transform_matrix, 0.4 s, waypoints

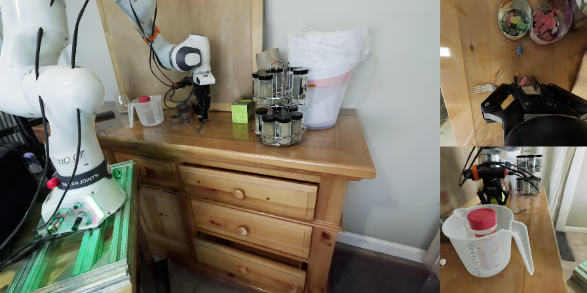R 422 346 15, -5 4 -100, 64 77 0, 41. Camera 217 -590 350, 25 85 -46, 94 -32 -10
matrix: -0.770 0.635 -0.054 0.422 0.634 0.772 0.044 0.346 0.070 0.000 -0.998 0.015; gripper: 0.041

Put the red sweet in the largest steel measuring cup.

matrix: -0.771 0.635 -0.053 0.421 0.633 0.772 0.048 0.345 0.071 0.003 -0.997 0.016; gripper: 0.037
